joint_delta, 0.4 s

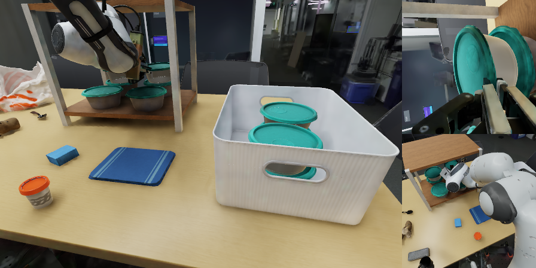R joints 15 32 14 -95 -128 155 40, 743 367 181, 91 15 -38, -37 -6 -93, 12. Camera 174 -316 338, 71 54 -46, 59 -80 -2

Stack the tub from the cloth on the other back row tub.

R505503494505499503502488
